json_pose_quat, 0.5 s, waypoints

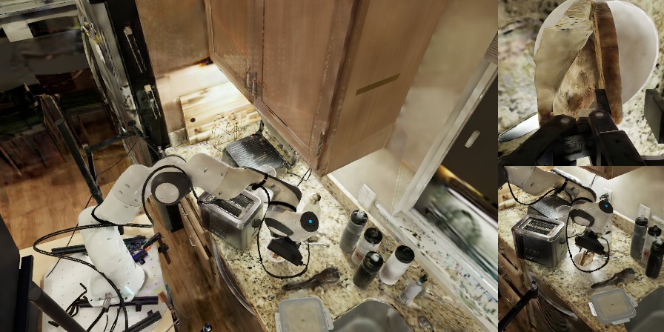R 631 -102 103, -8 36 -93, -64 69 33, 32. Camera 258 -706 1340, 24 63 -74, 93 -36 0
{"arm": {"position": [0.631, -0.102, 0.103], "rotation": [0.025, -0.346, 0.919, 0.188], "gripper": 0.032}}

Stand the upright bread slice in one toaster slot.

{"arm": {"position": [0.637, -0.106, 0.089], "rotation": [0.038, -0.351, 0.918, 0.179], "gripper": 0.033}}
